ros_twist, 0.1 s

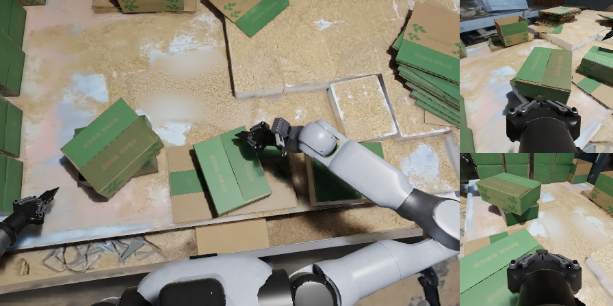R 467 -126 180, 37 67 -65, 90 -42 9, 0. L 351 419 233, 67 -42 -61, -57 -82 -6, 0. Camera 112 -58 1208, 28 -4 -96, -13 -99 0

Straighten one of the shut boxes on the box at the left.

right_twist: {linear: {x: 0.018, y: 0.056, z: 0.009}, angular: {x: 0.00, y: 0.00, z: 0.00}}
right_gripper: {position: 0.000}
left_twist: {linear: {x: 0.011, y: -0.007, z: 0.001}, angular: {x: 0.00, y: 0.00, z: -0.06}}
left_gripper: {position: 0.000}
